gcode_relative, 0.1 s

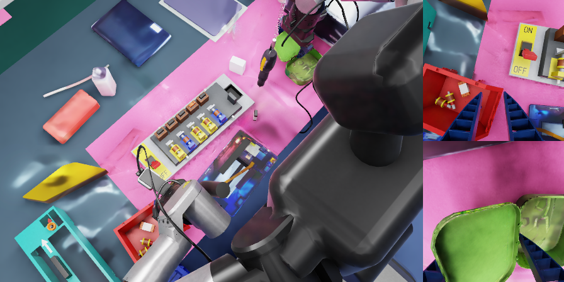R 369 -416 46, 4 -1 -100, -99 15 -4, 82. L 296 253 124, 48 11 -87, 19 -98 -1, 33. Camera 62 298 1150, 23 -24 -94, -73 -69 0

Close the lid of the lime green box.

T1 G91 G1 X0.1 Y0.4 Z1.5 A-0.2 B-2.9 C0.1 S81.3
T2 G91 G1 X11.3 Y-22.4 Z-0.6 A0.1 B0.5 C-1.0 S31.4
